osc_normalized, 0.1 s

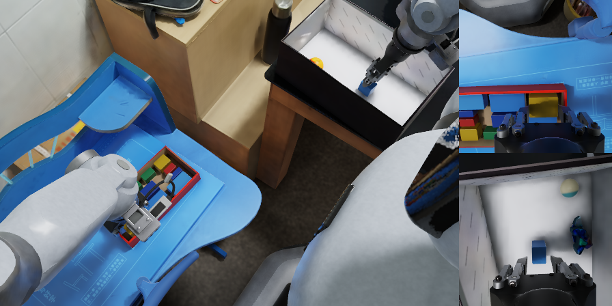R 192 -480 48, 17 -3 -99, 21 98 1, 40. L 439 106 4, 11 -2 -99, 12 99 -1, 46. Camera 126 184 912, 24 -33 -91, -81 -58 0

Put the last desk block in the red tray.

[0.000, 0.002, -0.024, 0.000, 0.000, 0.000, 0.14, -0.005, -0.003, -0.041, 0.000, 0.000, 0.000, 0.13]
